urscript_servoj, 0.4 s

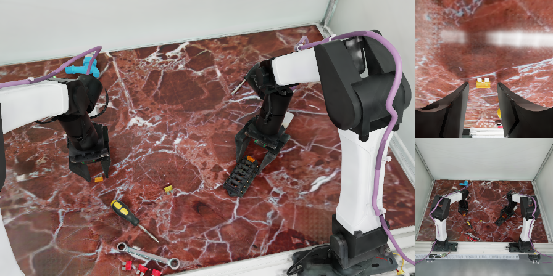R joints 9 118 71 -56 -17 51, 266 -185 10, -26 25 -93, 69 72 0, 53. L joints -20 117 77 -51 0 -23, 307 183 15, -1 1 -100, 5 -100 -1, 37. Camera -118 -3 724, 55 -11 -83, -19 -98 0
servoj([0.1627, 2.0556, 1.2402, -0.9791, -0.2936, 0.8974]) # right
rq_move(106) # right
servoj([-0.3460, 2.0337, 1.3478, -0.8933, -0.0062, -0.3972]) # left
rq_move(150) # left

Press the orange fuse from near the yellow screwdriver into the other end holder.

servoj([0.1619, 2.0928, 1.2236, -0.9001, -0.1912, 0.9027]) # right
rq_move(223) # right
servoj([-0.3437, 2.0352, 1.3390, -0.8834, -0.0043, -0.3946]) # left
rq_move(149) # left
